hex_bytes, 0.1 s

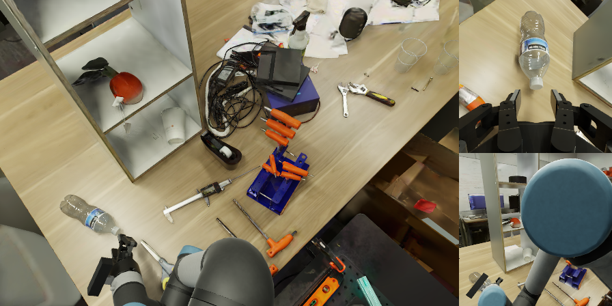R -326 971 210, -41 58 70, 45 -54 71, 40. Camera 1048, -1 89 46, 100 2 0

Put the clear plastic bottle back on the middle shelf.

8008048047FD80D7FB874
